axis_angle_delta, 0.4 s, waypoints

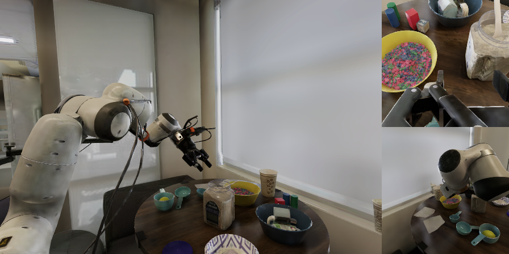R 602 173 179, 33 -71 -63, -92 -40 -4, 66. Camera 171 -552 425, 44 89 -7, 90 -44 -2

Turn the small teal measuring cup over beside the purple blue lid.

position: 1.5 8.7 -8.5; rotation: 0.86 0.45 -0.25 19.2; gripper: 8.0
